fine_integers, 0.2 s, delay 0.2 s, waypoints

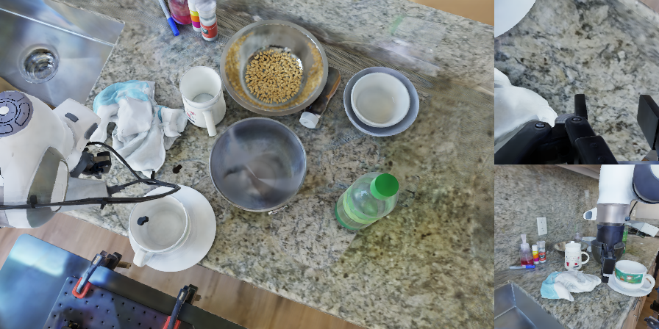R 355 138 285, 1 5 -100, -53 85 4, 40. Camera 256 -247 1145, 26 10 -96, 36 -93 0
35451,13783,28510,-8567,29977,763,4047

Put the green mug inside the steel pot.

32564,6910,31973,-5288,30783,300,4017
